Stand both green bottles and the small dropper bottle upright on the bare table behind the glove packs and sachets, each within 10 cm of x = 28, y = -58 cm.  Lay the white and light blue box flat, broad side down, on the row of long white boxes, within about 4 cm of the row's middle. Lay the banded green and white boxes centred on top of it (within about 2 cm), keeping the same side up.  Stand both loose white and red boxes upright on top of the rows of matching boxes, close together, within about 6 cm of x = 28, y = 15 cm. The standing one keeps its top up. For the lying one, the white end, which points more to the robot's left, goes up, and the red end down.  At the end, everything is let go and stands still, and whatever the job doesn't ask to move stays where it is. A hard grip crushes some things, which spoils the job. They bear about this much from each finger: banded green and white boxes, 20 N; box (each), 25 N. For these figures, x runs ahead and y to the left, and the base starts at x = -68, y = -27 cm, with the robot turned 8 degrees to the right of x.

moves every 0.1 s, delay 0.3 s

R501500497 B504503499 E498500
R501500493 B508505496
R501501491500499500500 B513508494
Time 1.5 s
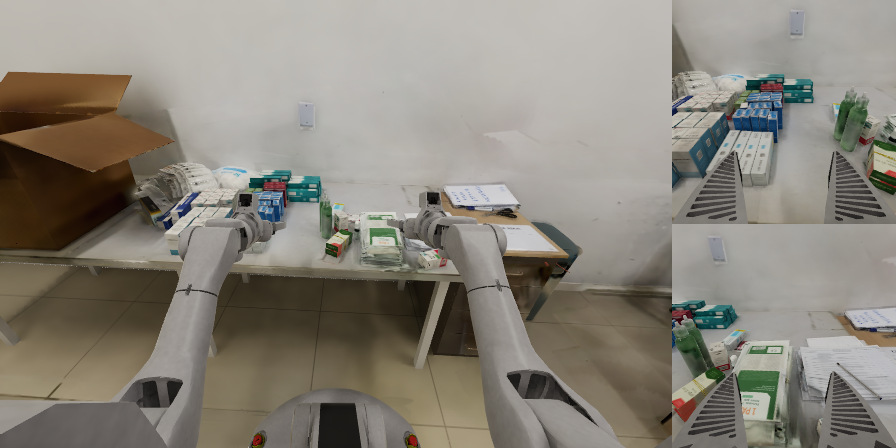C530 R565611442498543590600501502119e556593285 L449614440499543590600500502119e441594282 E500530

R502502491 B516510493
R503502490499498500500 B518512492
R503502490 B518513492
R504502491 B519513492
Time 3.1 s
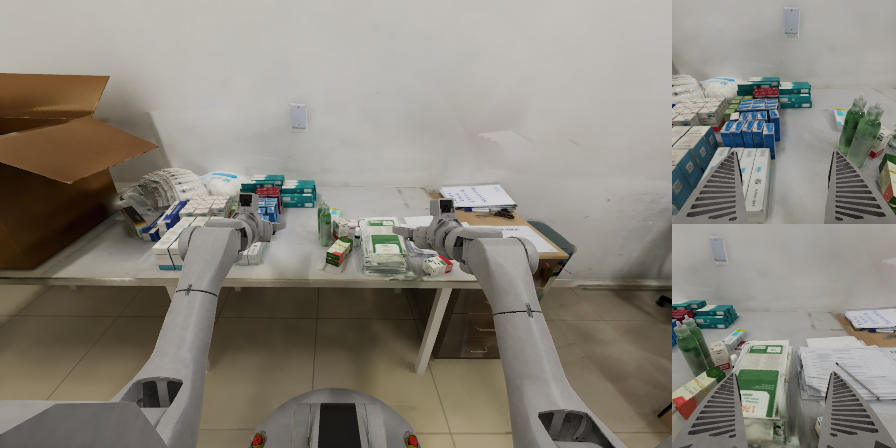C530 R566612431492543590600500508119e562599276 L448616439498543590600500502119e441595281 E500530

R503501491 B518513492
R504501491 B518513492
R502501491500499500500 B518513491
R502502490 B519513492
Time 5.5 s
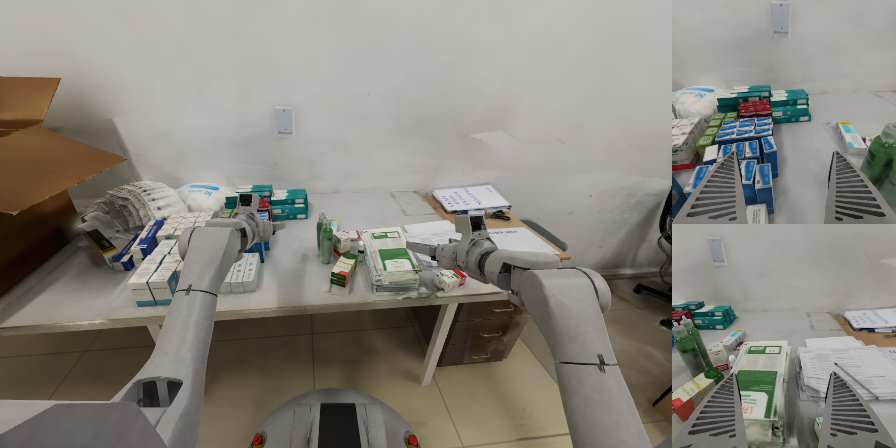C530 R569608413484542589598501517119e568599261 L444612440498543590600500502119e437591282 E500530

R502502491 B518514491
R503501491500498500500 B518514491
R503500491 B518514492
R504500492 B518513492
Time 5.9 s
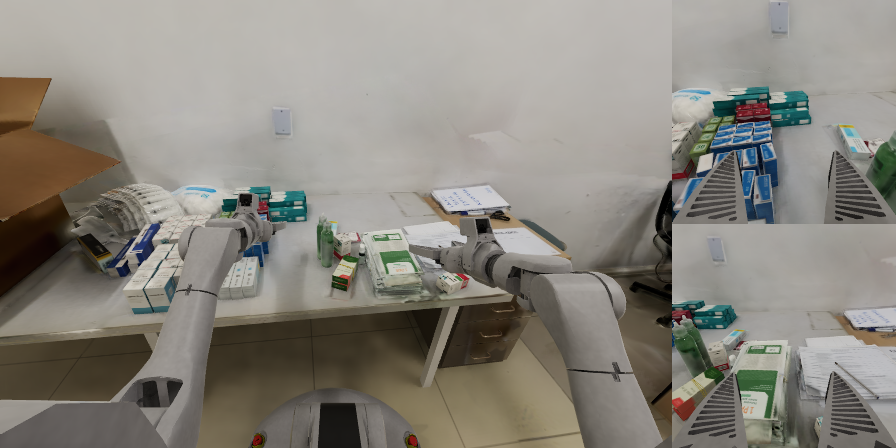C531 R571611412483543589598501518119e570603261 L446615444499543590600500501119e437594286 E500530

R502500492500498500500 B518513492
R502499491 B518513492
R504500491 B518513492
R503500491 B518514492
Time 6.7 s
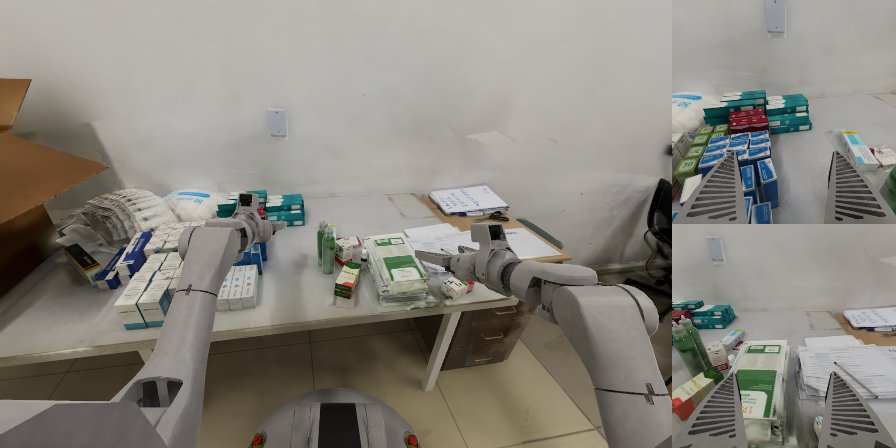C531 R573610401480543588598501521119e573602252 L446614440500543590600500501119e437593282 E500530

R502500491 B518513492
R502500491500498500500 B518513492
R502500492 B518514492
R504500492 B518514491
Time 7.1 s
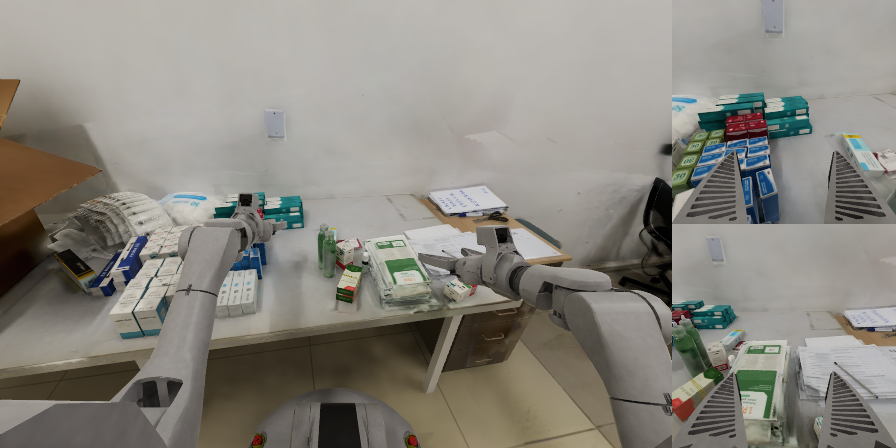C531 R574609398480543588598501522119e573600248 L446613440500543590600500500119e436592282 E500530

R503500491500498500500 B518514491
R503500491 B518514492
R503500492 B518513492
R502500492500498500500 B518513492
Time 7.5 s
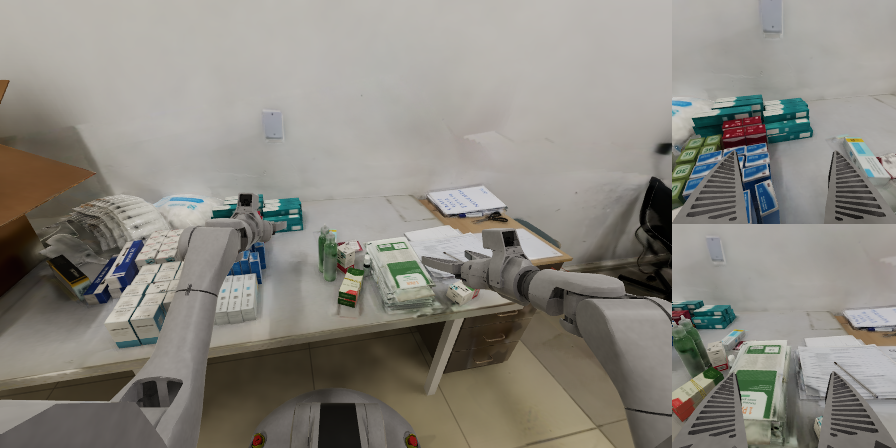C530 R575607400476543587596501526119e578598251 L444611442498543590600500503119e438590284 E500530

R503500492 B518513492
R504500492 B518513492
R502500491 B518513492
R502500491500498500500 B518514492
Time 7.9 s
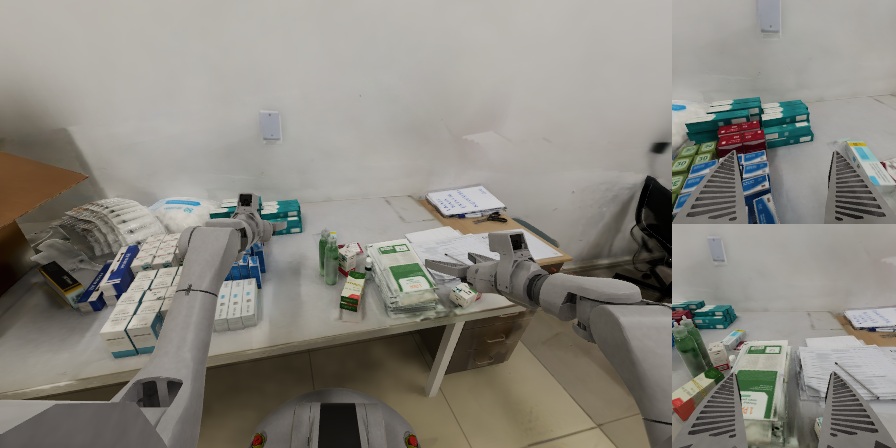C531 R578608395475543587596501527119e579599246 L447612442499543590600500501119e438591284 E500530

R503500492 B518514492
R504501492 B518514492
R503501492500498500500 B518514492
R502500492 B518513491
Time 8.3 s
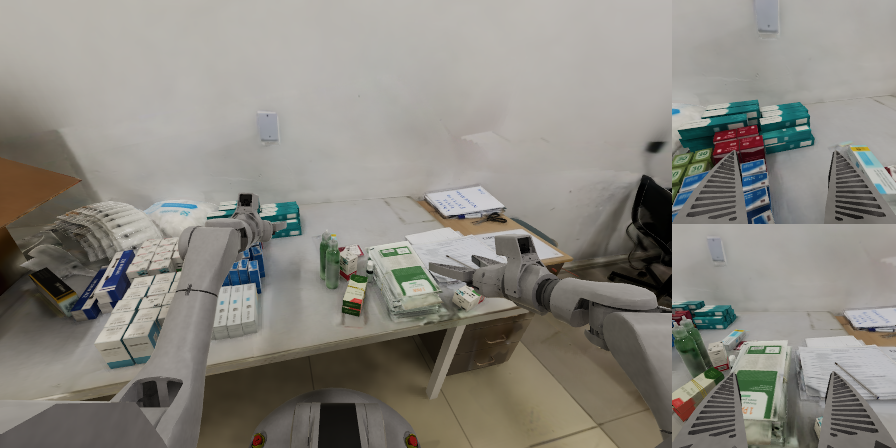C531 R578611389475543587596501528119e578601241 L445615440500543590600500501119e436594282 E500530

R504501492 B518513491
R503501491 B518513492
R503500491500498500500 B518513492
R502500491 B518514492
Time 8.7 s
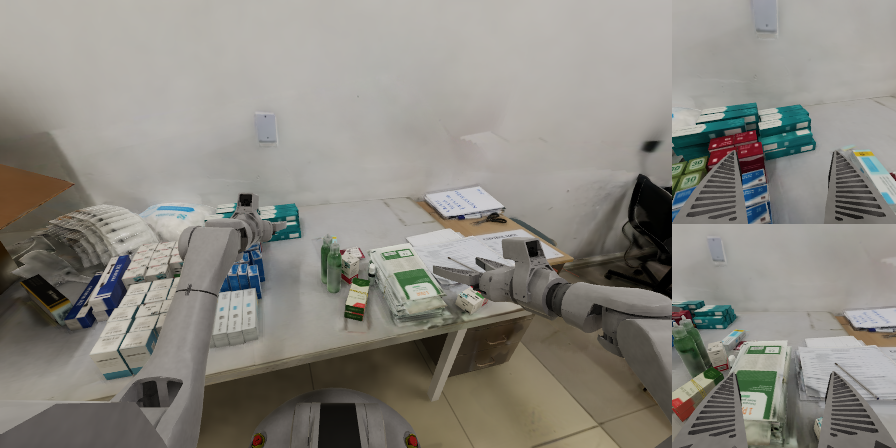C531 R579613389474543586596501529119e578603241 L445616443500543590600500500119e435596286 E500530

R504501492 B518514492
R503500492500498500500 B518514492
R503499492 B518514492
R504501492 B518513492
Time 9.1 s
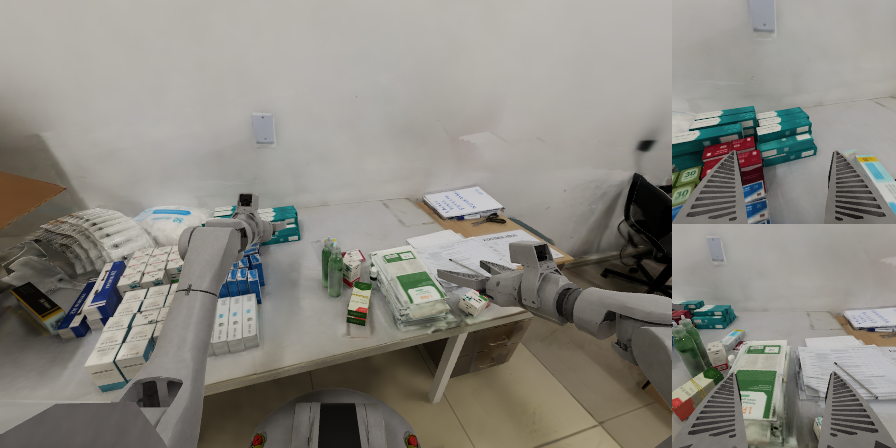C530 R580605384471543586595501531119e581595237 L444609440499543590600500501119e436588283 E500530

R503501492 B518513491
R503500492500498500500 B518513491
R503500492 B518514492
R504501492 B518514492
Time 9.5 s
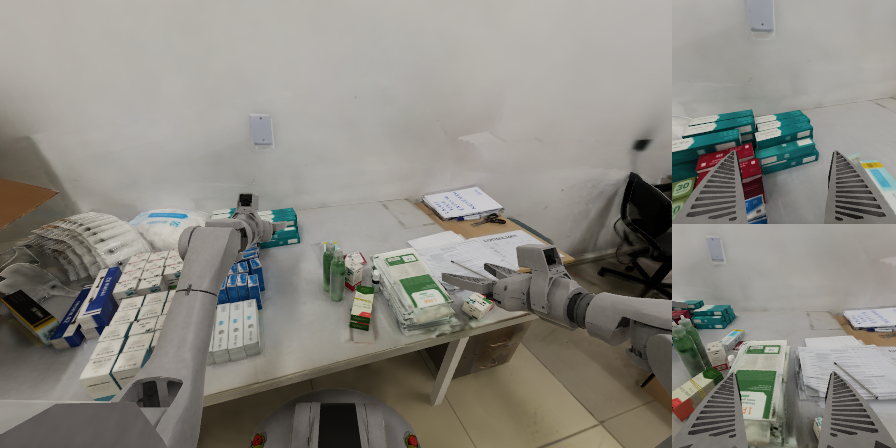C530 R586610383470543585594501533119e586598236 L448613442499543590600500502119e440593284 E500530

R503501491500499500500 B518514492
R503500492 B518514492
R503500492500498500500 B518514492
R503500492 B518513492
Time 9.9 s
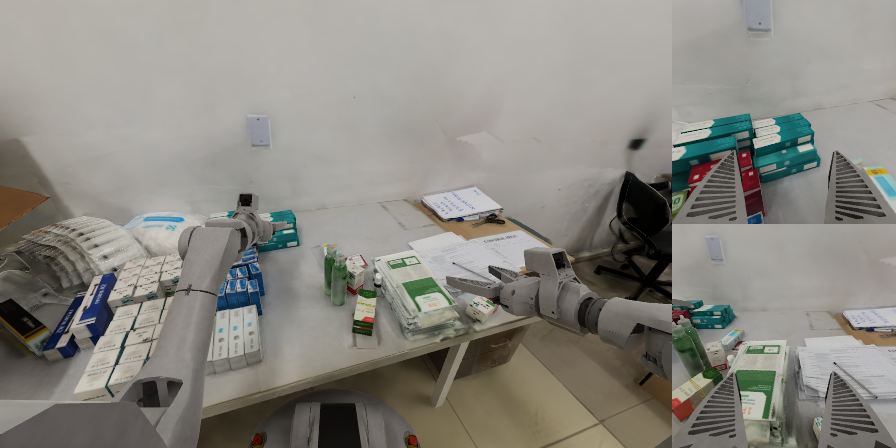C530 R586608379469543585594501534119e586596232 L447611440499543590600500501119e439591283 E500530

R504501492 B518513492
R504501492500498500500 B518513491
R503500492 B518513491
R504501492 B518514491
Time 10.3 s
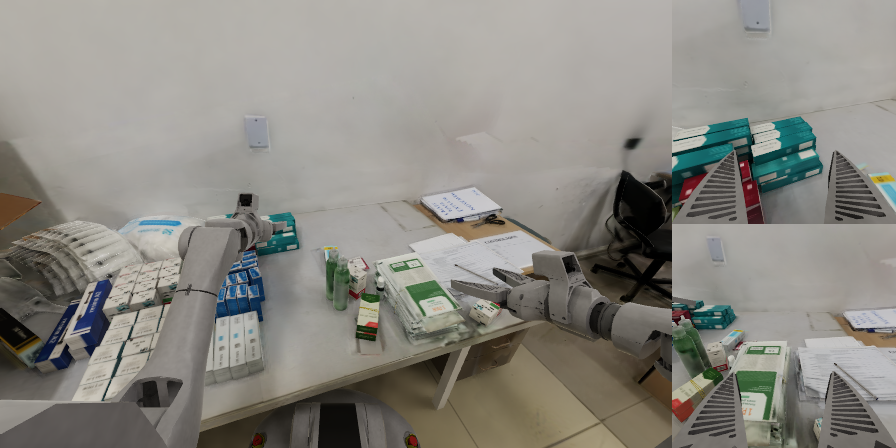C530 R583610376468543585594500535119e582597230 L443614441500543590600500500119e434593283 E500530

R504501492499499500500 B518514492
R503500492 B518514492
R504500492500498500500 B518514492
R504501491 B518514492
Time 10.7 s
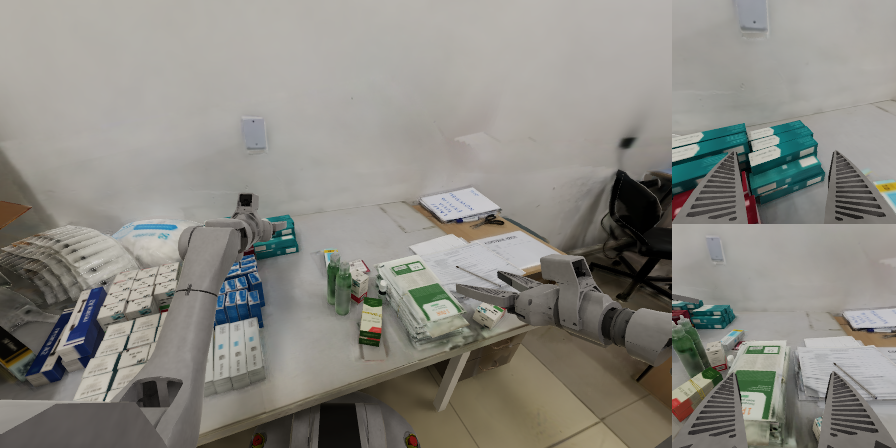C531 R587611373467543584593500537119e585597227 L445615441500543590600500501119e436594283 E500530

R505501492 B518514492
R503501492500499501500 B518513492
R503501492500498501500 B518513492
R505501492 B518513492
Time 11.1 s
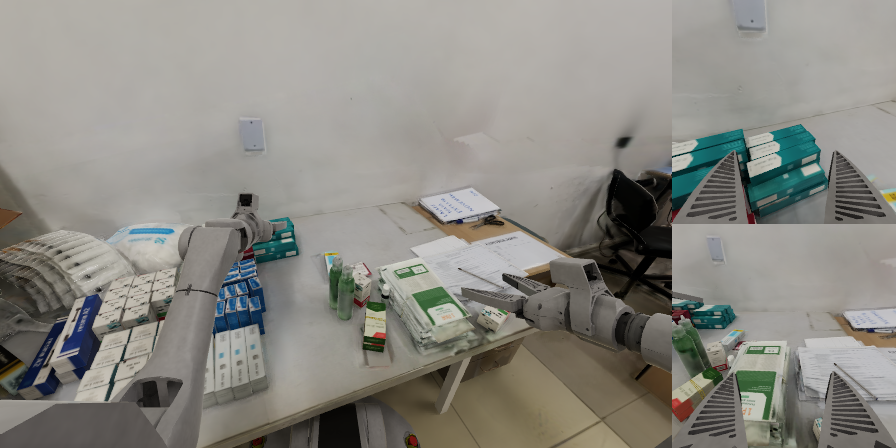C530 R588608370464543583592500540119e587594225 L443612439498543590600500502119e436591281 E500530

R505501492 B518514492
R504501492500499500500 B518514492
R504501492499498500500 B517514492
R504501492 B517514491
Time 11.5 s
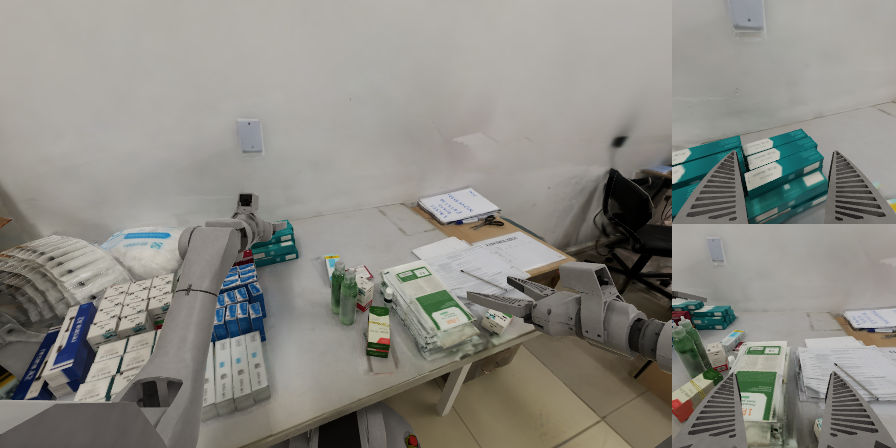C531 R589608367463542583591501541119e586593223 L443612439499543590600500502119e435591281 E500530

R505500493 B517514491
R504500492500499500500 B518513492
R504501492 B518513492
R503501495 B514511494
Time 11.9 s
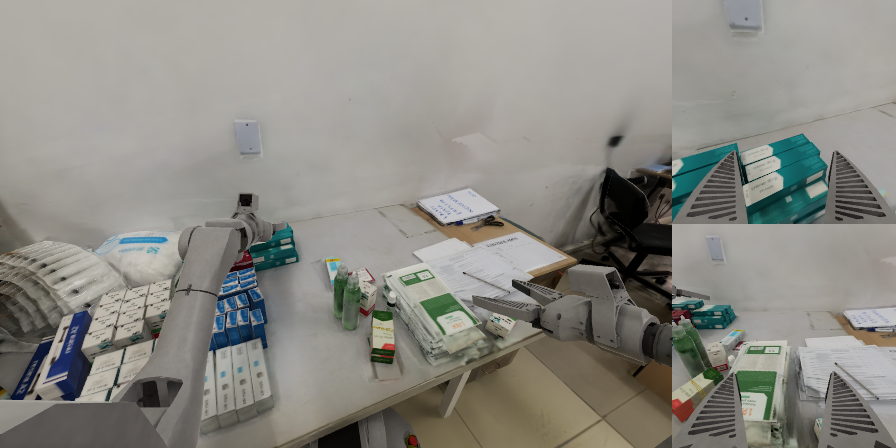C531 R593611363462543582591501542119e589594220 L445614438499543590600500501119e437594280 E500530

R501501498 B509508496
B505506498
hold
hold
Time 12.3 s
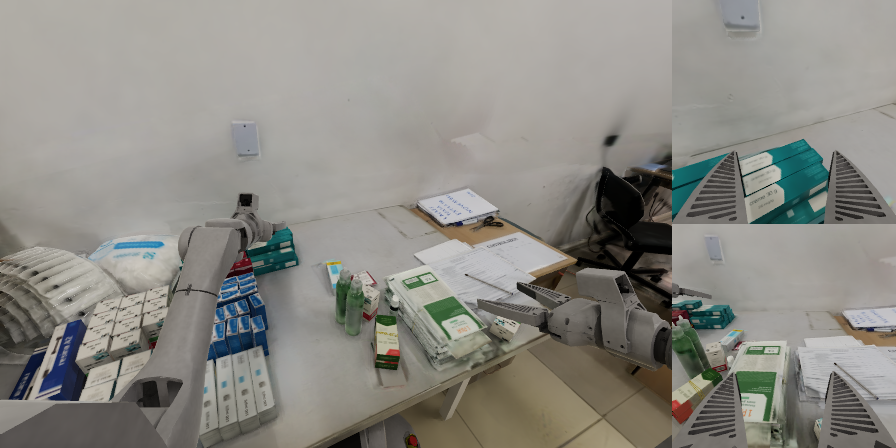C530 R595607364460543581590501544119e592590222 L445611440498543590600500502119e439590282 E500530

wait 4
R495500499500498500494
R489500499500497500494
R478501499500495500491
R469501498500493500494
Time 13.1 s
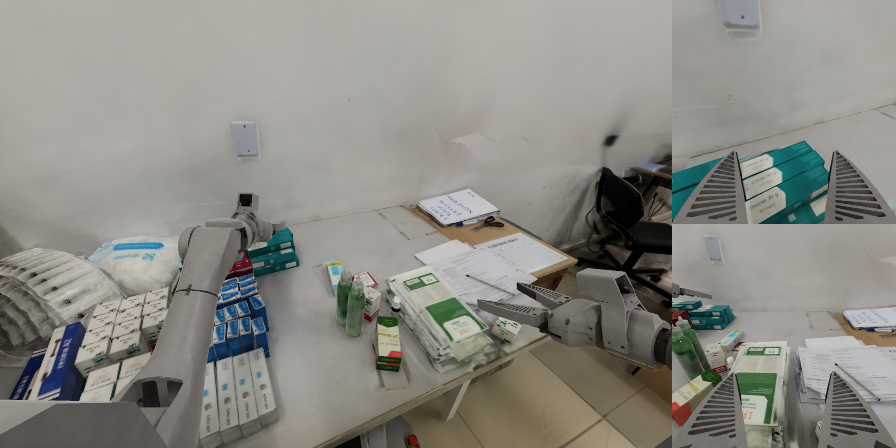C530 R596607366460543581590501543117e592590224 L447611443499543590600500502119e439590285 E500530

R460502497501490500490
R452502497501489499494
R444503496500487499491
R438502495500486499494
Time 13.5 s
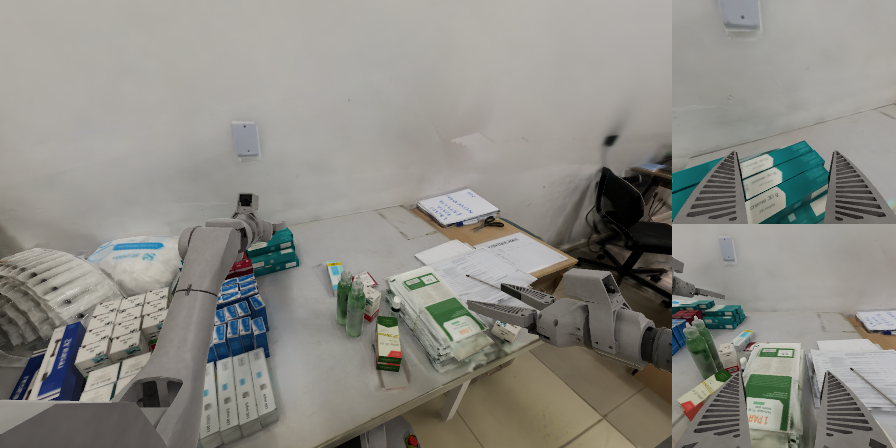C530 R586608365454543578586501550104e592590224 L447611443499543590600500502119e439590285 E500530

R437501494501486499490
R438499493502486500493
R446499491502488500490
R453499491502490500494
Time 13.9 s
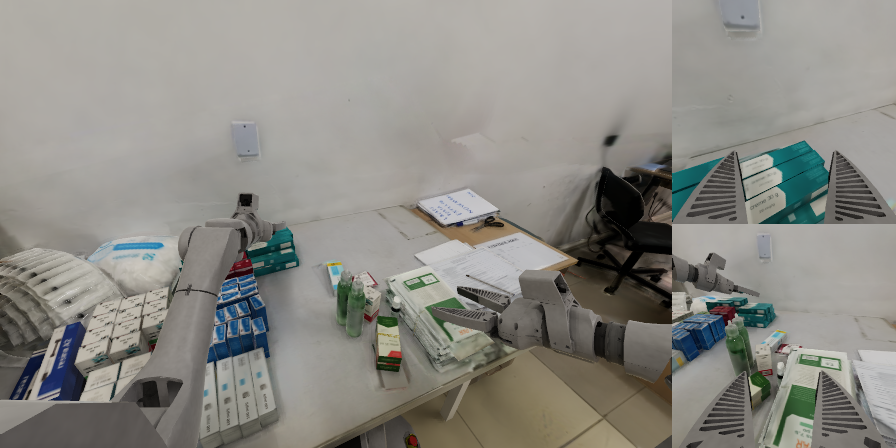C530 R563610362441543568576502565090e592590224 L447611443499543590600500502119e439590285 E500530

R462503495502493500491
R470506500502495500494
R481508505
R489510509
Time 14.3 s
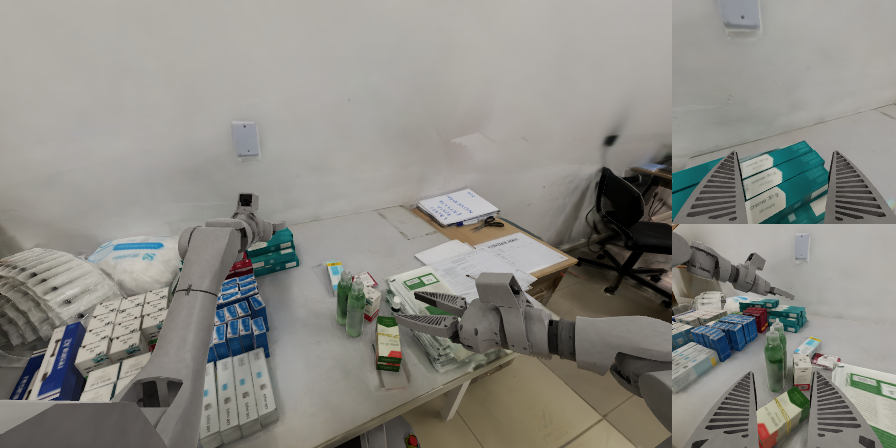C530 R541610358430541558564502576076e592591226 L447611443499543590600500502119e439590285 E500530

R495506507
R499501504
R500500502
hold
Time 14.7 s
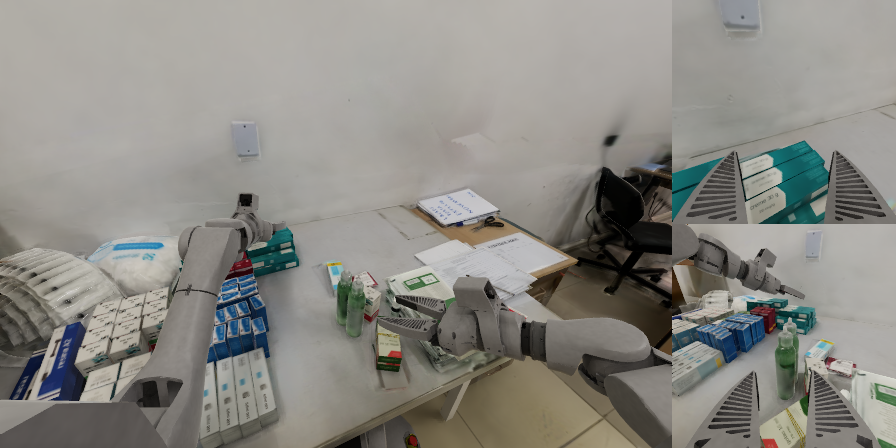C530 R533614359428540556562501579070e590592227 L447611443499543590600500502119e439590285 E500530

hold
hold
hold
R493505505
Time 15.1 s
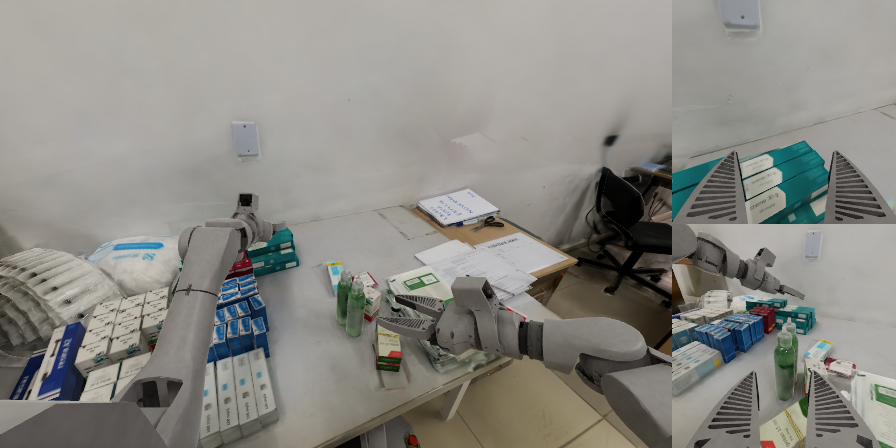C530 R533614359428540557562501579070e590592227 L447611443499543590600500502119e439590285 E500530

R487510510
R479514518500500500495
R473517524500501500495
R473515526500501500494
R475513525500500500494
R482509520501500500494
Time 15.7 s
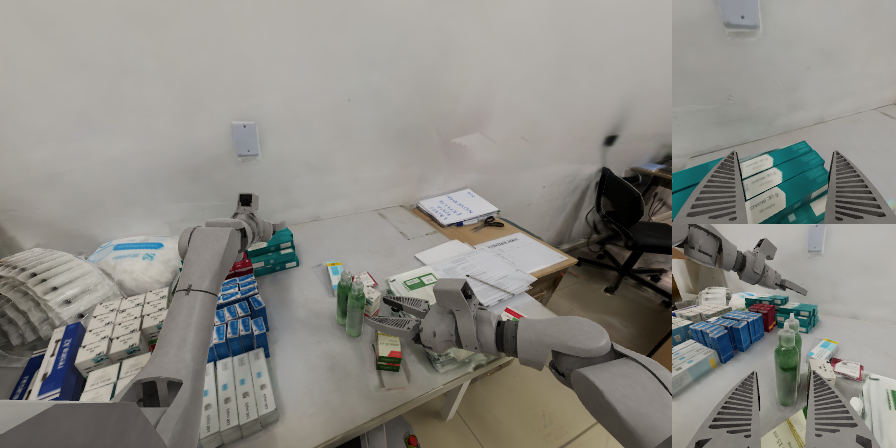C530 R526619364428541556562500579067e588594232 L447611443499543590600500502119e439590285 E500530

R488505515501501500494
R493502508500501500494
R497500504500500501494
R499501501500500501494
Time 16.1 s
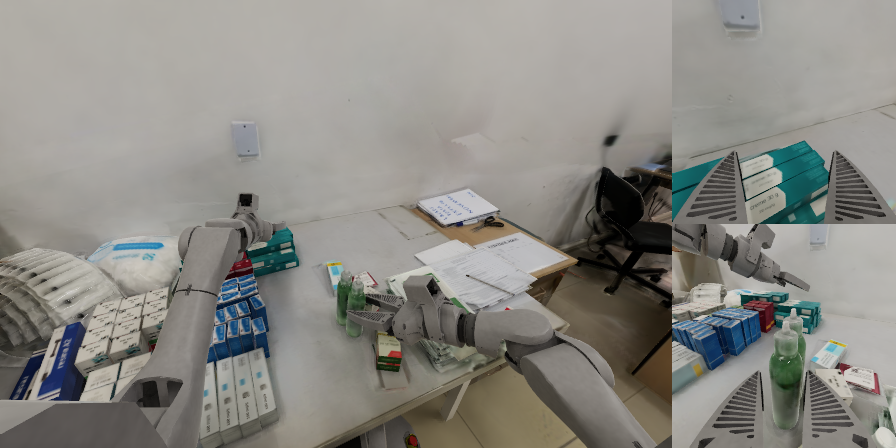C530 R517625372428541556562500579057e584596239 L447611443499543590600500502119e439590285 E500530

R499500500500500500494
R499499499500500500494
R499500499500500500494
R500494498500500500495
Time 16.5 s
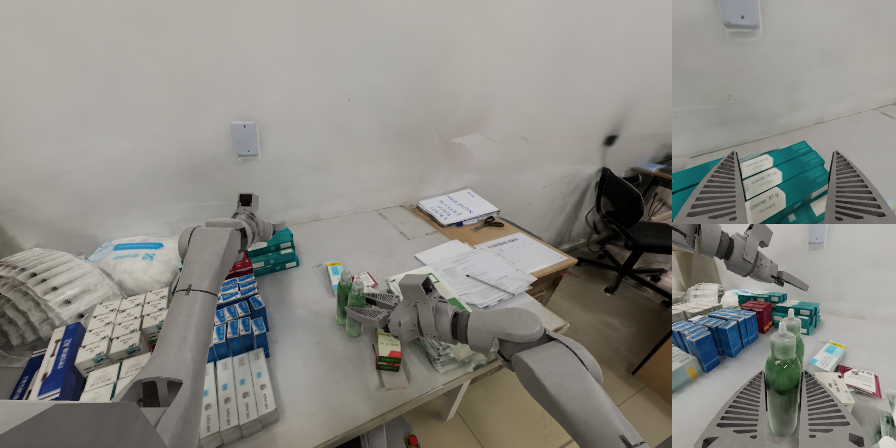C530 R516626374428541557562500578046e583597241 L447611443499543590600500502119e439590285 E500530

R501488497500500500494
R503477496500500501507
R505469494
R507458492
